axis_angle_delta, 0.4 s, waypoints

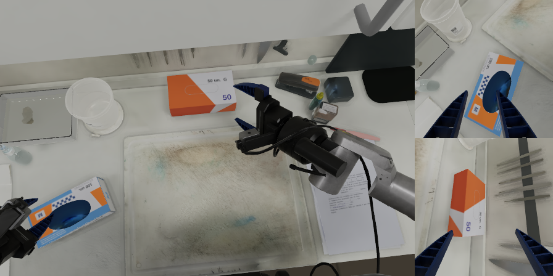R 495 -89 150, 69 58 -43, 51 4 86, 102. L 272 404 159, 54 -33 -78, -69 -70 -18, 47. Camera 168 30 869, 32 -3 -95, -10 -99 0

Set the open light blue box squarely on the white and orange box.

right position: -3.3 -6.0 4.3; rotation: -0.03 0.06 1.00 4.0; gripper: 10.2
left position: -2.9 -0.8 -2.6; rotation: 0.63 0.28 -0.72 12.4; gripper: 4.6
